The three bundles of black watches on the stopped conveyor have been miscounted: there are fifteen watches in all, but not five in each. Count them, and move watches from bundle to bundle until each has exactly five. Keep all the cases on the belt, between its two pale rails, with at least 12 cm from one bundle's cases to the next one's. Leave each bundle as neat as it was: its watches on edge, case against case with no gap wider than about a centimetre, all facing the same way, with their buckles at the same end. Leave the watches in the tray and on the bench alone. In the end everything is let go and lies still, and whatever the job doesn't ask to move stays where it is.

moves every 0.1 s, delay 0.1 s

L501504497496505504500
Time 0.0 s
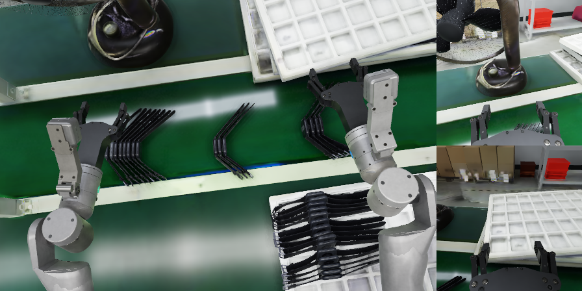C576 R540660325477523595597499524072e567659184 L431667311505527596600499495073e432662169

L503507493491511509500
L502505493491513511500
L502504494491513511500
L501507494490513512500
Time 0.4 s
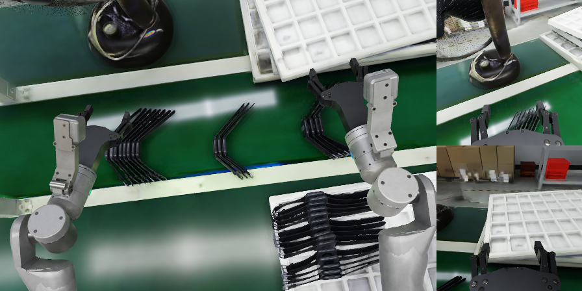C576 R540660325477523595597499524072e567659184 L432672307517542589597510477073e421659171

L501506494491513512500
L501508494491513511477
L501508494490513511477
L500508495490513511485
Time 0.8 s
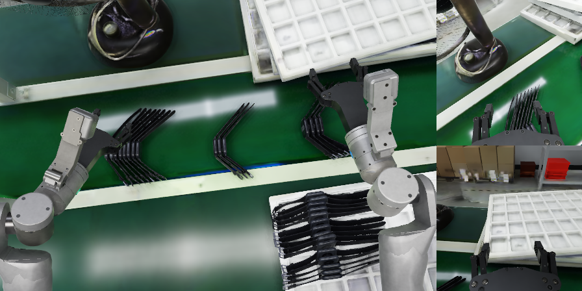C576 R540660325477523595597499524072e567659184 L434675304526558577588519456053e408652176

L501508495491513511500
L500509495490512511500
L500509495490513511500
L499508496491513512500
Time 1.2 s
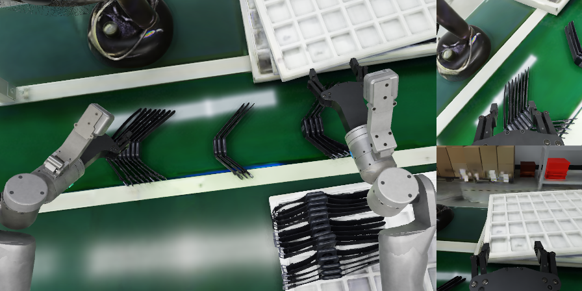C576 R540660325477523595597499524072e567659184 L435679301530573562574523437050e398644184

L499509497491513512500
L500509497490513511500
L499508497490512511500
L499508497490512511500
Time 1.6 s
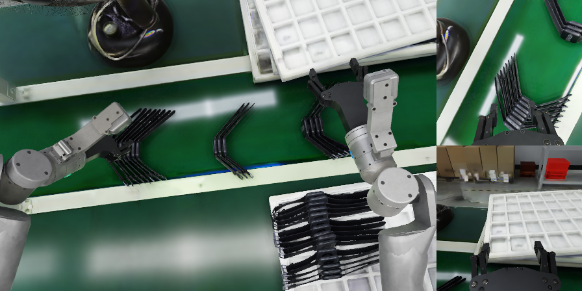C576 R540660325477523595597499524072e567659184 L435684299527585544557523421050e394635194

L499509498491513511500
L499509499491513511500
L501509498490513511500
L501509499490513511500e506475530
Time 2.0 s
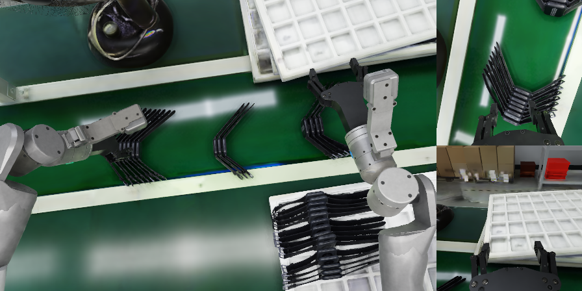C576 R540660325477523595597499524072e567659184 L435689297520594526537517409050e395627205

L500509500490513511500e508473530
L497509500491513511500
L498510501491513511500
L499510500490513511500
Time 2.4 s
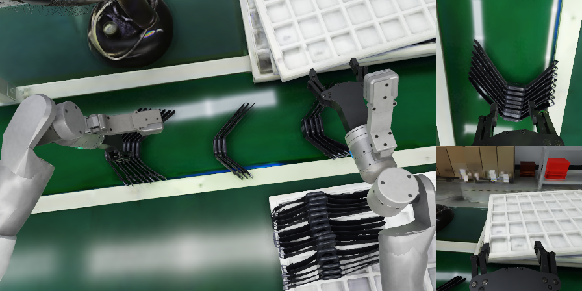C576 R540660325477523595597499524072e567659184 L435693296509599509516507402050e399618216

L499509501491512510500e522478527
L498505502495507507500e513480518
L495503503499502504500
L498505502
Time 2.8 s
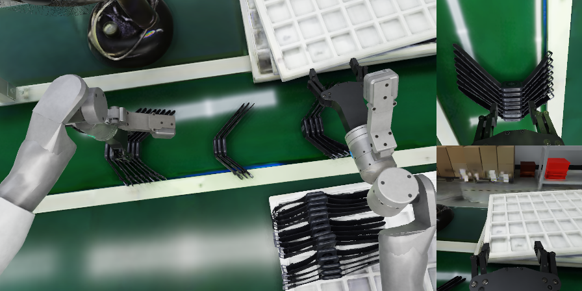C576 R540660325477523595597499524072e567659184 L435696296500600500505500400050e405613224

L500507501
L500508499e502492504
L500509499e501490505
L495503502
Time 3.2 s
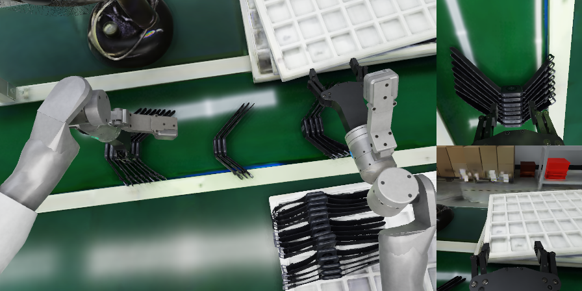C576 R540660325477523595597499524072e567659184 L436699296501600500505499400050e406612224

L498500501
hold
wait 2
L502502500
L504505500500501500500
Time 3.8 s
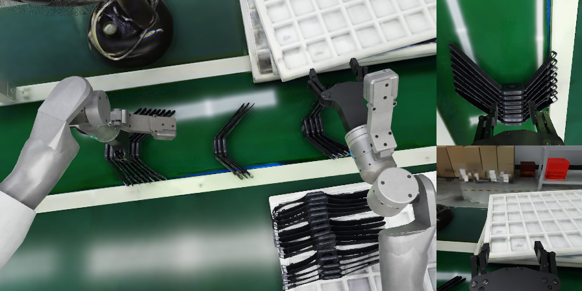C576 R540660325477523595597499524072e567659184 L435699296500600500505500400050e406611225

L504505499
L502506498500501500500e502493503
L501507498500502500500e502492504
L498504500
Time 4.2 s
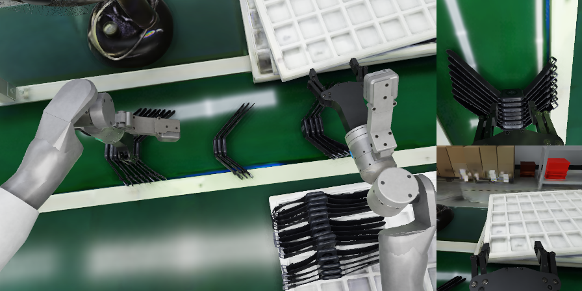C576 R540660325477523595597499524072e567659184 L436702295500600500503500400050e407610226

L501504500
L501506501
L501506500500501500500
L500507499e503494504
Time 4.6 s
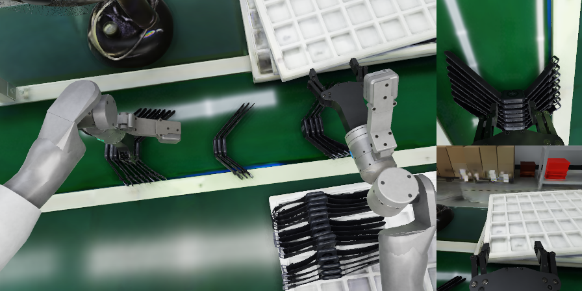C576 R540660325477523595597499524072e567659184 L437703296500600500502500400050e407609226

L500508499e504493504
L496504501
L499503501
L500503501
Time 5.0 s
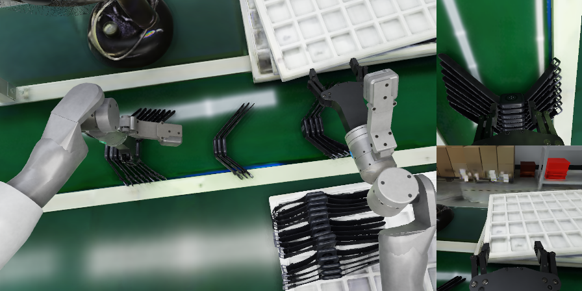C576 R540660325477523595597499524072e567659184 L437706295500600500502500400050e408608227

L500504500
L500504499
L500504499e503495503
L500504499e503494503
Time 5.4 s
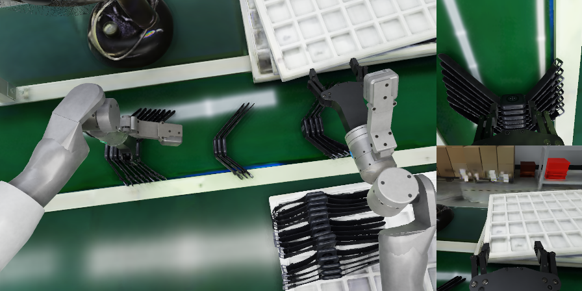C576 R540660325477523595597499524072e567659184 L437707295501600500502500400050e409608228

L498502501
L500500500
hold
hold
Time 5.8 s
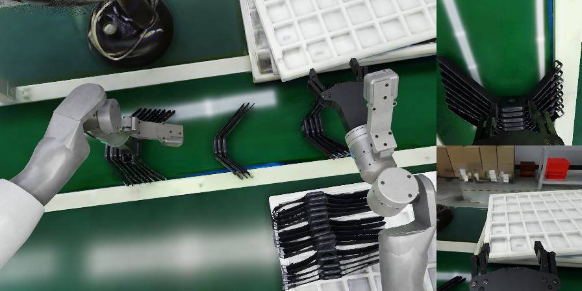C576 R540660325477523595597499524072e567659184 L437707295500600500502500400050e409607228

hold
hold
L500501500500500500488
L500502500500500500488
L500502499500500500492
